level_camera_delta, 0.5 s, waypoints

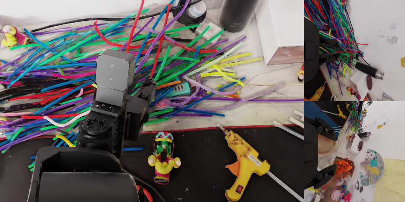R 633 518 181, -38 58 72, 88 -1 47, 92. L -17 670 283, 25 64 73, 96 -5 -28, 12. Camera 767, 0 94 33, 100 0 0

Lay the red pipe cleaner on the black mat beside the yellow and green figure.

L509513500498501503499
